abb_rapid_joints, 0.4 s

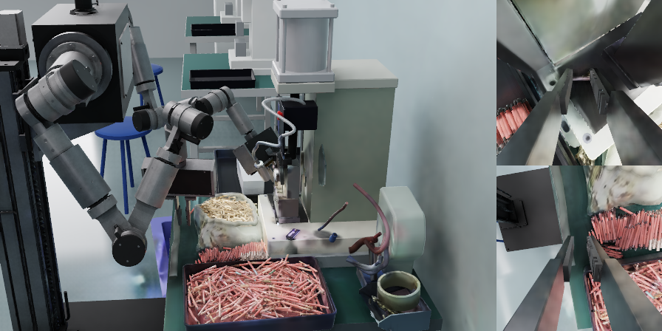R joints 123 -76 -104 -121 52 135 -33, 223 -213 127, 3 26 -97, 99 -15 -1, 15. L joints -105 -114 142 -85 15 77 -20, 496 -26 102, 51 -35 -78, -56 -83 1, 19. Camera 272 -1525 841, 7 91 -40, 100 -8 0
T_ROB_R: MoveAbsJ [123.5,-76.4,-104.4,-121.3,51.6,135.2,-32.9], vmax, fine, tool0;
T_ROB_R: g_MoveTo 14.6;
T_ROB_L: MoveAbsJ [-105.0,-114.2,142.1,-85.1,15.3,76.9,-19.8], vmax, fine, tool0;
T_ROB_L: g_MoveTo 19.4;

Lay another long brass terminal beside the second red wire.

T_ROB_R: g_MoveTo 14.2;
T_ROB_L: MoveAbsJ [-104.6,-113.9,143.0,-89.6,15.4,80.9,-19.4], vmax, fine, tool0;
T_ROB_L: g_MoveTo 14.6;
